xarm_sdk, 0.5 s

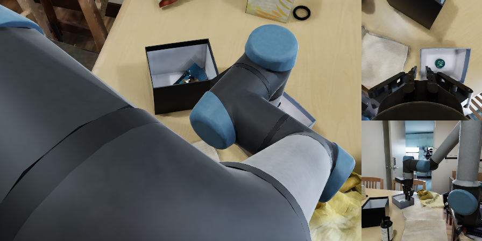R 403 -71 77, 4 -3 -100, 76 -65 5, 26. Camera -13 -2 796, 50 9 -86, 20 -98 1
arm.set_servo_cartesian([403.3, -70.5, 77.0, 177.1, -0.5, 49.5])
arm.set_gripper_position(264)

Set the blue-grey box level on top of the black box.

arm.set_servo_cartesian([404.6, -70.8, 39.2, 177.2, -0.1, 49.5])
arm.set_gripper_position(42)
